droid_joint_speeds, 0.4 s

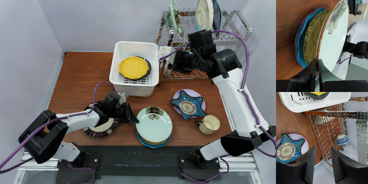R joints 26 88 111 -67 -4 -58, 349 -159 361, 61 38 -70, 79 -20 58, 30. L joints -37 84 32 10 31 -53, 191 17 85, 19 -79 -58, -7 -60 80, 5. Camera -114 27 875, 52 -2 -85, 0 -100 2

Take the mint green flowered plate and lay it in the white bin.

[0.00, 0.00, 0.00, 0.00, 0.00, 0.00, 0.66, 0.00, 0.00, -0.01, 0.03, 0.00, 0.00, 1.00]
